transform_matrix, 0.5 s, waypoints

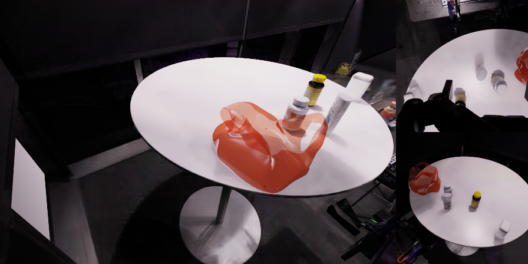R 371 -75 444, -12 -1 -99, 18 98 -3, 88. Camera 282 521 350, 64 -44 -63, -54 -84 4
matrix: -0.975 0.184 -0.121 0.371 0.186 0.982 -0.012 -0.075 0.117 -0.034 -0.993 0.444; gripper: 0.088

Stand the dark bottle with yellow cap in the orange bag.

matrix: -0.975 0.200 -0.095 0.426 0.202 0.979 -0.013 -0.099 0.091 -0.032 -0.995 0.380; gripper: 0.080
